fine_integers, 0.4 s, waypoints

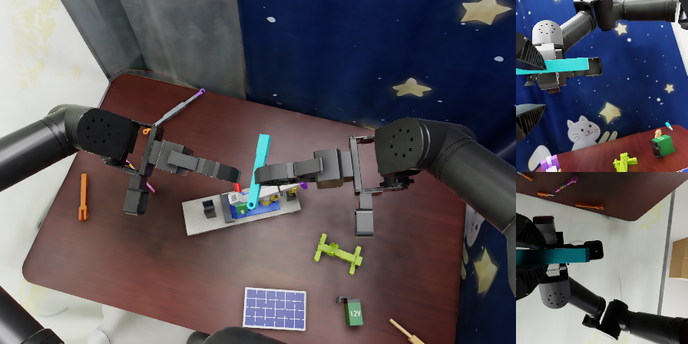R 396 72 280, -30 94 -18, -20 12 97, 16. L 395 127 250, -3 -100 -1, 30 0 -95, 38. Camera 148 14 969, 35 9 -93, 26 -97 0
39555,7169,28044,5408,-22771,-19520,1643,39511,12733,25038,3489,20708,-20628,3774

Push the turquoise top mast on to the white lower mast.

35368,4866,23789,8267,-20326,-20215,0,39452,12720,25002,3478,20669,-20698,3806
